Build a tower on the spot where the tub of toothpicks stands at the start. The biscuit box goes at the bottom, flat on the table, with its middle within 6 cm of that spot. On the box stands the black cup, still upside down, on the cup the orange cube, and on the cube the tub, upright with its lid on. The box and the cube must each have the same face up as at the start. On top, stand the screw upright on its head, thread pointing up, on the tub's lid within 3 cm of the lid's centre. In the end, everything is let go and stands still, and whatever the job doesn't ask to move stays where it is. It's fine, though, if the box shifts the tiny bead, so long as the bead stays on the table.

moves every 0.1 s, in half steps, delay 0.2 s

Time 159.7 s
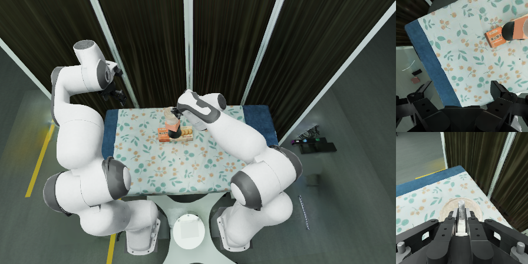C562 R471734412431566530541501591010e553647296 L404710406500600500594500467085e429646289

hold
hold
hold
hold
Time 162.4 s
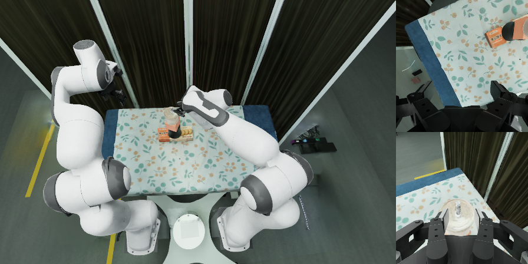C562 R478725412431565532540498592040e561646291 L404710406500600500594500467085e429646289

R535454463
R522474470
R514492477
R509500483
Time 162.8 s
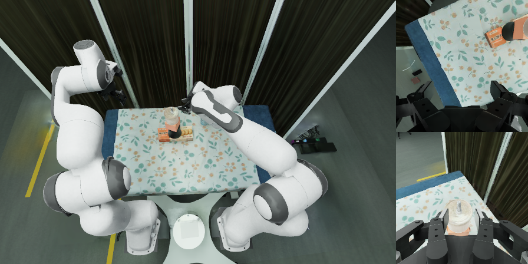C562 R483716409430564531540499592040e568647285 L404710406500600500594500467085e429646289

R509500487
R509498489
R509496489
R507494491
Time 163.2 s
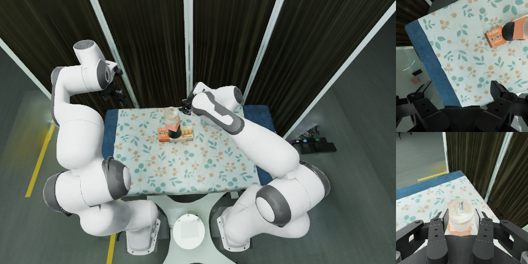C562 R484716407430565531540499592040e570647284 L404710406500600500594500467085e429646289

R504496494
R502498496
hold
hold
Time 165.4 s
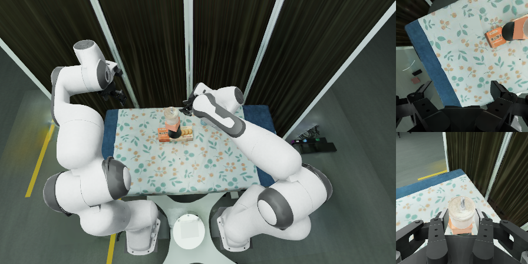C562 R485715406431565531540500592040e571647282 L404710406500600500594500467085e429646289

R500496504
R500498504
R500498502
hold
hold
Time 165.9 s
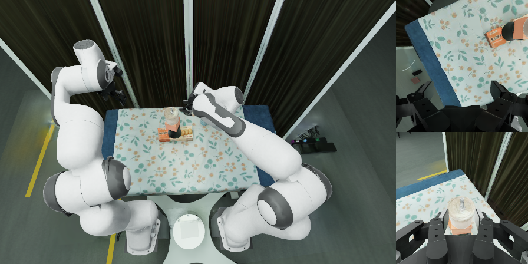C562 R485715406431565531540500591040e571647282 L404710406500600500594500467085e429646289

done
